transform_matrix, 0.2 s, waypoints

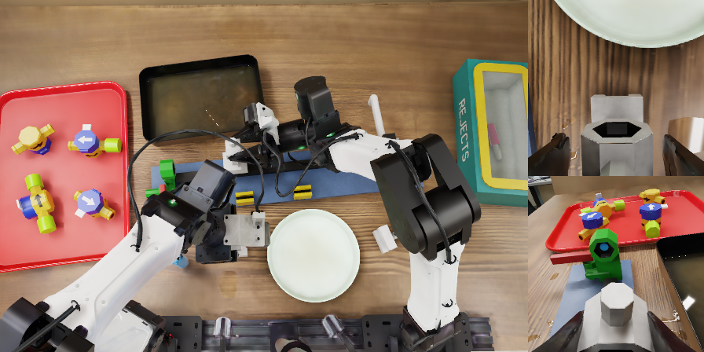R 344 91 101, -12 96 -25, 99 9 -12, 36. L 171 93 68, 1 -34 -94, -100 -5 1, 56. Camera 24 35 906, 31 0 -95, -1 -100 0
right matrix: 0.089 0.989 -0.116 0.344 0.256 0.090 0.962 0.091 0.963 -0.115 -0.245 0.101; gripper: 0.036
left matrix: 0.053 -0.999 0.011 0.171 -0.940 -0.054 -0.338 0.093 0.338 0.008 -0.941 0.068; gripper: 0.056

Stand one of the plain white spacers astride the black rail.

right matrix: 0.099 0.985 -0.144 0.339 0.256 0.114 0.960 0.091 0.962 -0.132 -0.241 0.089; gripper: 0.025
left matrix: 0.053 -0.999 0.011 0.171 -0.939 -0.053 -0.338 0.093 0.339 0.008 -0.941 0.068
